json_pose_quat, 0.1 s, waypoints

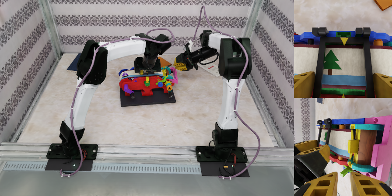R 390 -136 164, 9 83 -55, 12 -56 -82, 13. L 379 7 144, 54 10 -84, 14 -99 -3, 67. Camera -534 -14 820, 73 2 -69, 2 -100 0
{"right": {"position": [0.390, -0.136, 0.164], "rotation": [0.470, -0.880, -0.031, -0.065], "gripper": 0.013}, "left": {"position": [0.379, 0.007, 0.144], "rotation": [0.036, -0.956, -0.062, -0.283], "gripper": 0.067}}

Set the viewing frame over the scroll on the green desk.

{"right": {"position": [0.391, -0.136, 0.165], "rotation": [0.468, -0.881, -0.033, -0.066], "gripper": 0.012}, "left": {"position": [0.376, 0.014, 0.138], "rotation": [0.040, -0.947, -0.061, -0.312], "gripper": 0.027}}
